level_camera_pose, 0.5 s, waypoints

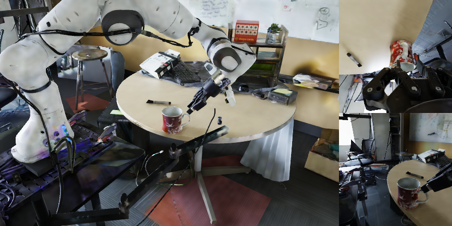R 88 542 999, -64 76 7, -12 0 -99, 46. Camera 656, 0 49 87, 100 0 0
R522636500436576507488500401046

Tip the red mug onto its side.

R520648501437577509486501401035
